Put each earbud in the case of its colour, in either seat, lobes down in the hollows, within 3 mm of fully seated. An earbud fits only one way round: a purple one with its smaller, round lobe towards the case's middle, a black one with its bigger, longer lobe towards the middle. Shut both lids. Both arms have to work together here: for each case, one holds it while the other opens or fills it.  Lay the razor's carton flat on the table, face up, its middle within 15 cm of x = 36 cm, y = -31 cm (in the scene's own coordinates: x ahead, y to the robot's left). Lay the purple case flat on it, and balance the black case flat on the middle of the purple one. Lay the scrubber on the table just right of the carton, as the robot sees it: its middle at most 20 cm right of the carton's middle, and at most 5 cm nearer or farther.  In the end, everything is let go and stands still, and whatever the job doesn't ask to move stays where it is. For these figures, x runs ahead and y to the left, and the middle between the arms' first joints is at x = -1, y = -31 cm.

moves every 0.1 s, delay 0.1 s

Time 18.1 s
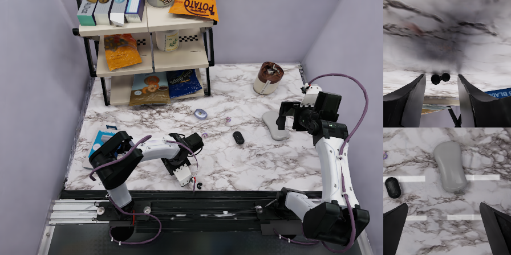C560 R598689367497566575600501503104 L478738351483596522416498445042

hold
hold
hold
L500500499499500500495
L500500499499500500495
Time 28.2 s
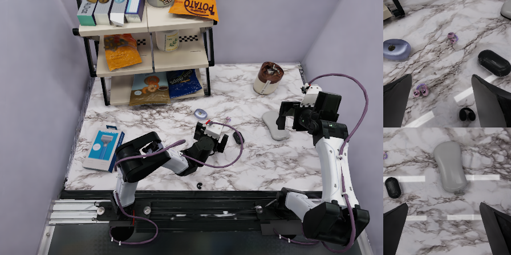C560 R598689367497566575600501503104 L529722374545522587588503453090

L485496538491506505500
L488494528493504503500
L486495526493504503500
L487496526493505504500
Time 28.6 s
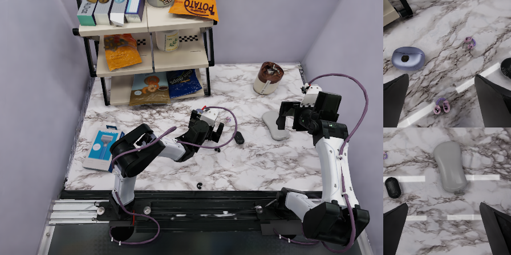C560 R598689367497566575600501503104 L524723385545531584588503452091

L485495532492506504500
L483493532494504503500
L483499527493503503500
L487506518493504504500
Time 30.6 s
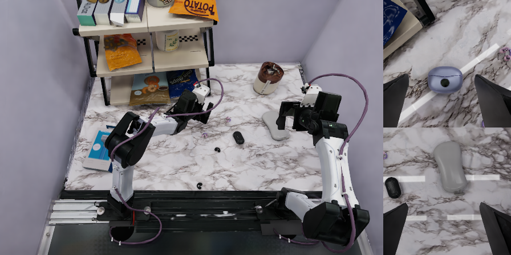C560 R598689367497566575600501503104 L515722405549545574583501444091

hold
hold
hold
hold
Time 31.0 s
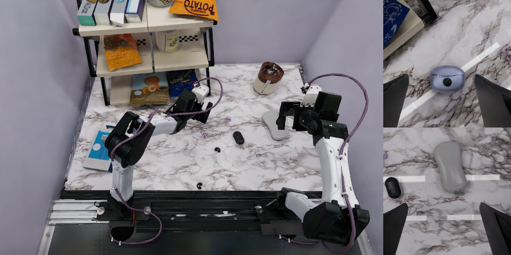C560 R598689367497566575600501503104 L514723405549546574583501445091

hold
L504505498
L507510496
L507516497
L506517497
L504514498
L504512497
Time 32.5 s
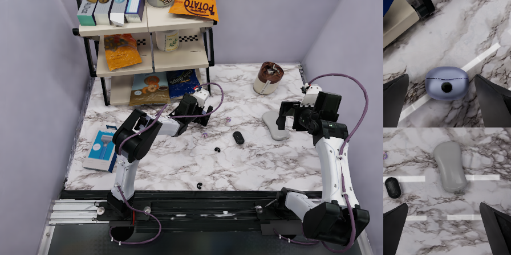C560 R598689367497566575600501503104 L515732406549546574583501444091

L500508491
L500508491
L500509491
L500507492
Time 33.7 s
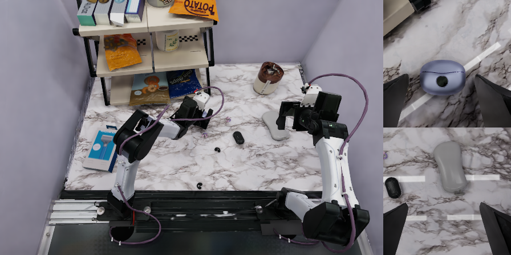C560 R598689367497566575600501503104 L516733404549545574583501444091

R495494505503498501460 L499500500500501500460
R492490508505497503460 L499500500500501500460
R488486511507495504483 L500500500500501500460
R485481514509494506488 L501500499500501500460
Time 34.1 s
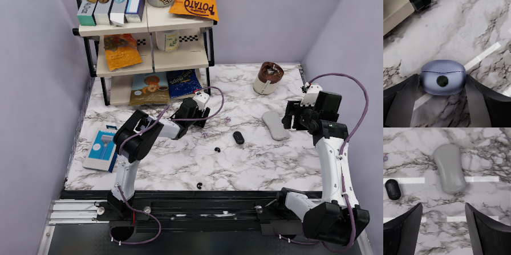C560 R598688369496564577600501504052 L516734404549546574583501445063

R482477517511493507500 L501500500500501500460
R479473519512492509500 L500496500
R477470521513491509500 L500492500
R475468521513490510500 L501478499
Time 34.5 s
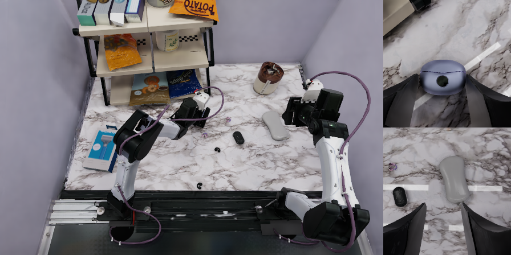C560 R596684373490557582600505508050 L516734404549546574583501445063

R474467521513489510500 L501465499
R474467521514489510500 L507452500503502497490
R474466521514489510500 L514439504507503493490
R473466520514489510500 L524431509512505488490
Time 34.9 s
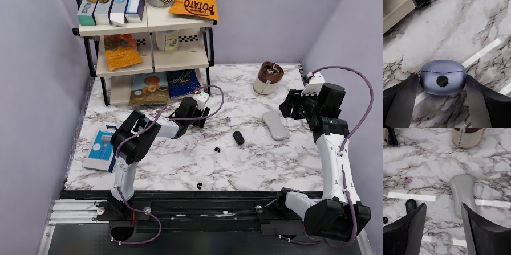C560 R591677379481546587598510516050 L515730403548547574583501444063

R474465519514488510500 L532429510515506485490
R478471514511490508500 L530439508513506487490
R479471513511490508500 L534436508515507484490
R478471514511490508500 L537430509518507482490
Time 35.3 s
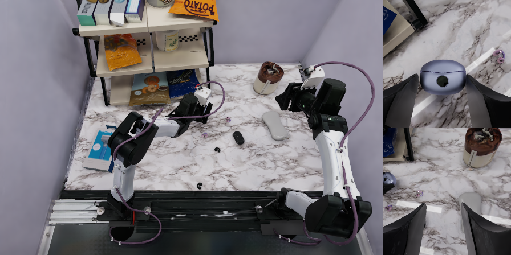C560 R587671384472536589596514524050 L520722403554539574581499441063

R481475511509492507500 L531435510516506484490
R483479508507493506500 L527441509515505485490
R483478508508493506500 L529442508515506484490
R480474510509491506500 L534438508517507482490
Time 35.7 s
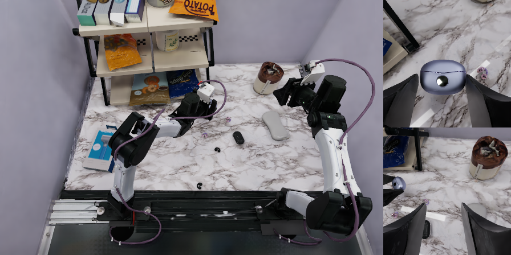C560 R585667387467529590594516529050 L526713405560526575578497438063

R481475510508491506500 L534441507517507483490
R479474511509491506500 L538440506518508481490
R479473511510491507500 L539443504519509481490
R480476509509491506500 L534450504516508483490
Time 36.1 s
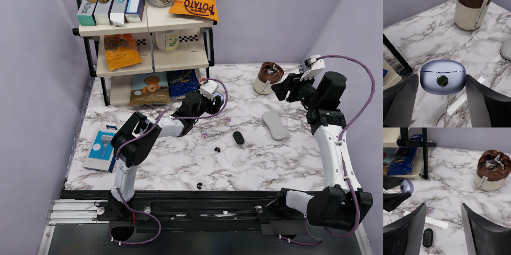C560 R581662391462521590592517535050 L534702406567508574574495433063

R480476511509491506500 L535446502518508481490
R480475512509491506500 L536442500519509480490
R481477509508492506500 L531445500518508481490
R480478510508492506500 L533443498519508481490
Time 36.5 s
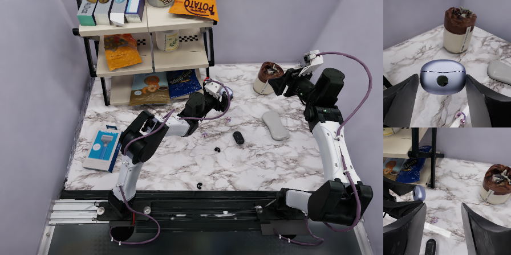C560 R578658395456514589589518541050 L543694407571490569569494428063

R479479510508492506500 L533441495520509480490
R481482508507492505500 L528447496517508482490
R481486509506493504500 L527449493517508482490
R483488508506494504500 L523452492516507483490
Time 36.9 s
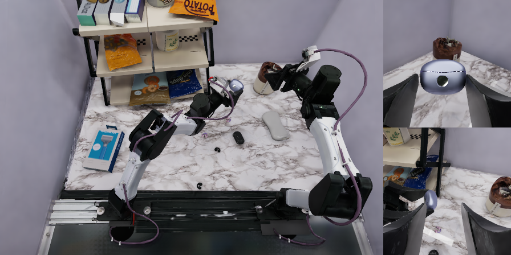C560 R575656398452508588587519546050 L551685407573471562564495423063

R482489508506494504500 L523452493516507484490
R485491506504495503500 L517460492512506487490
R487495505503496502500 L515464491511506489490
R487498504502497502500 L512467492510505490490
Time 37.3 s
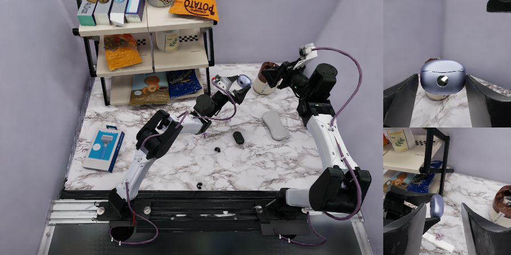C560 R572655401450504587585519549050 L557678406571457556560496420063

R488499504501497502500 L512469493510505490490
R489501504500498502500 L512474493508504491490
R491503504 L511476493507504492490
R491503504 L511477493507504493490
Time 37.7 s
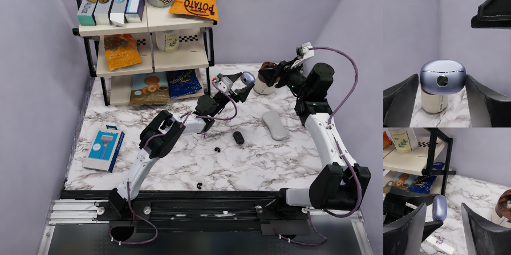C560 R570655402448502586584518551050 L559674406569449551558498419063

R492504504 L510476494507504493490
R492504504 L509476494507504493490
R493504503 L508480495506503494490
R494503502 L506484495504503496490
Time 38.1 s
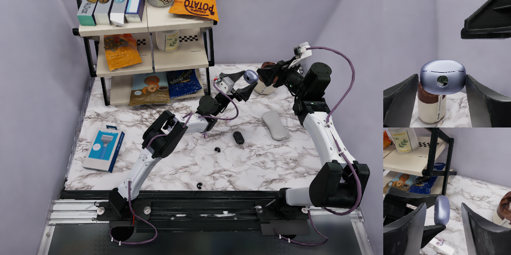C560 R568656403448502585584518551050 L561671405568444547557499418063

R495503501 L505486495503503497490
R496503500 L504487496502502497490
R496503500 L504487496502502497490
R496503500 L504487496502502497490
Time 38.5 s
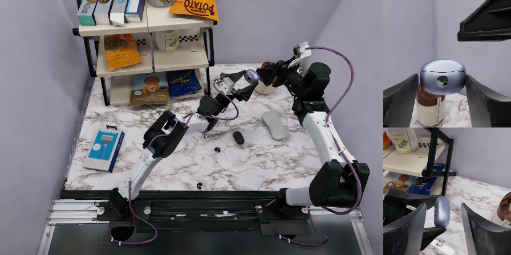C560 R568656403448502585584518551050 L561670405568443546556499417063

R496503500 L504488497502502498490
R497503500 L503493498
R499503500 L502498499
R500502500 L501502500
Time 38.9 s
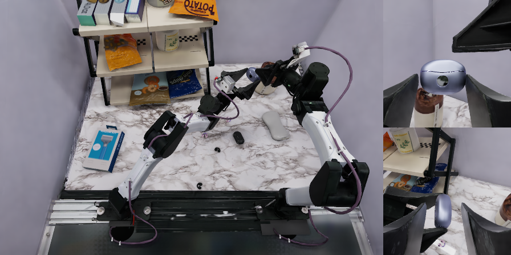C560 R567656403448502585584519551050 L562667404567440544555499416063

R500502500 L501503501
R500502500 L500503501
R500503500 L500503501
R500502500 L500502501
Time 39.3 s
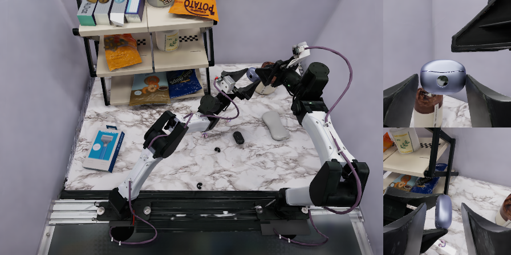C560 R567656403448502585584520551050 L562667404567440544554499416063

R500502500
R500502500
R500502500
R500502500
R500502500
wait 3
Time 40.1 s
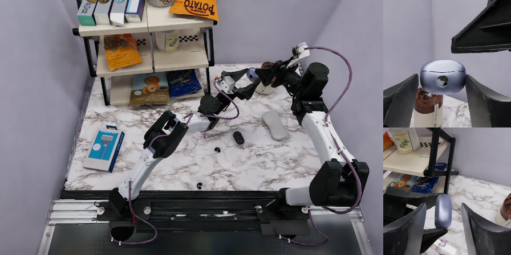C560 R567657403448502585584520551050 L563667404567441544554499416063

hold
R497504502501500498500
R494508503501501497500
R492511505502501497500
R493510505502502496500
R497505505503502496500
R500502503503502497500
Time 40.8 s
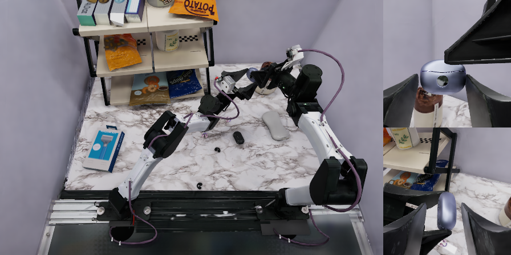C560 R564661404448504585584519551050 L563667404567441544554499416063

R502502502504501497500
R502504501503501498500
R501504500503501498500
R500503500503501498500
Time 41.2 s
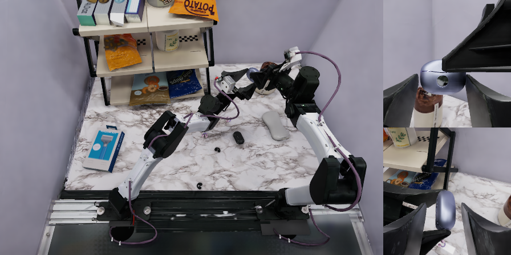C560 R564663405449504586585518550050 L563667404567441544554499416063

R500500500503500498500
R500497500503500498500
R501495501503500498500
R501496501502500498500
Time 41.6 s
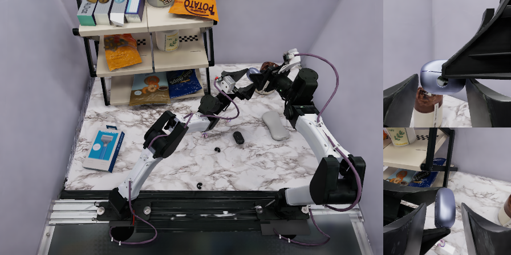C560 R564664405449503586585518550050 L563667404567441544554499416063

R501496500
R501496500
R501496500
R501496500
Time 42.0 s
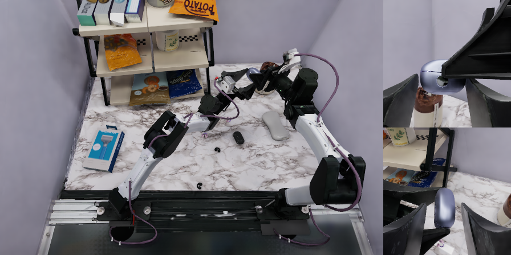C560 R564664405449503586585517550050 L563667404567441544554499416063

R501496500
R500496500
R500496500
R500496500
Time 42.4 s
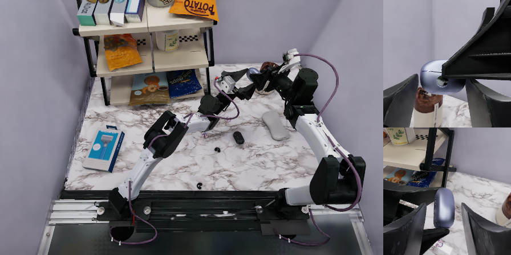C560 R564664405449503586585516550050 L563667404567441544554499416063

R500496500
R500496500501500500494
R500496500501500500494
R500497500501500500488
R500497500501500500488
R500498500501500500488
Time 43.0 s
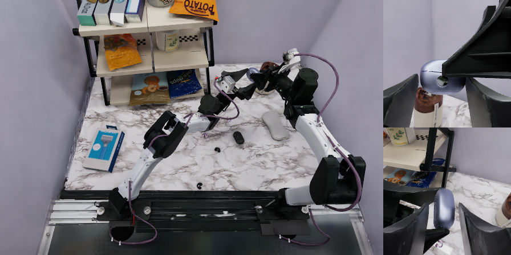C560 R564664405449503586585516550036 L563667404567441544554499416063

R500498500500500500488
R500498500500500500488
R500498500500500500490
R501498500501500500491
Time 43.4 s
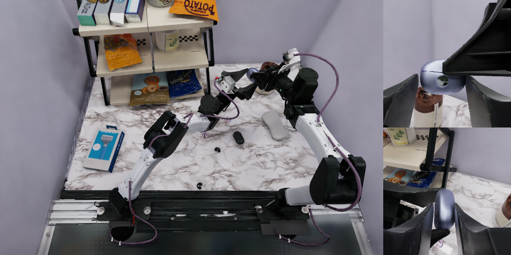C560 R564664405449503586585516550028 L563667404567441544554499416063

R501498500501500501494
R501498500501500501494
R501498501496500507504
R502498502492500514500
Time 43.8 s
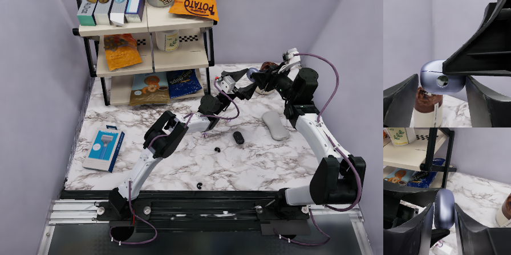C560 R564664405449503586585516550028 L563667404567441544554499416063

R503497502488500521500
R504498503485500526500
R505499504484500527500
R504500504484500528500
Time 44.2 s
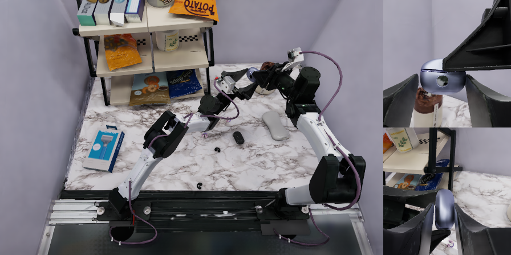C560 R565663405449504586581536546027 L563667404568440544554499416063

R504500505484500528500
R504499504484500528500
R504499504484500529500
R503500504485500529500
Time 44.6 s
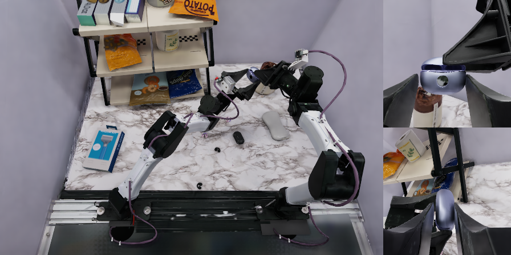C560 R567664406449504586570561538027 L563667404568441544554499416063

R503500504485500529500
R503500504485499528500
R503501503485499528500
R503501503485499528500
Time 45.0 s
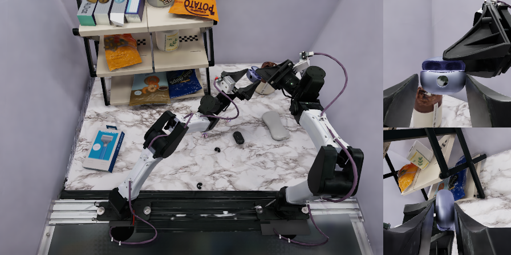C560 R568664407449504586553581527027 L563667404567441544554499416063

R503501503486500528500
R503502503486500529500
R503503502486500529500
R503504501486500529500
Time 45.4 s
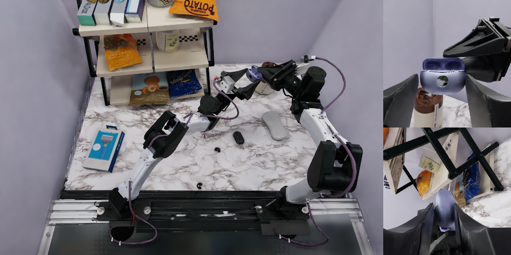C560 R569665408449505586531594514027 L562667404567440544555499416063

R504504501486500528500 L502502500
R503505501486500528500 L502502500
R503505500486500528500 L502502500
R503505500486501528500 L502502500
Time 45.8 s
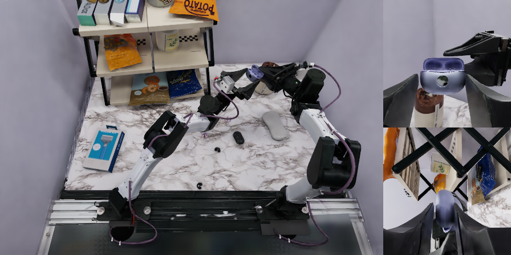C560 R570667409449505586508600499027 L562667404567440544555499416063

R503505499486501529500 L502502499
R502505500486501529500 L502502500
R502503499490500522500 L502501500
R501501499495500515500 L502501500
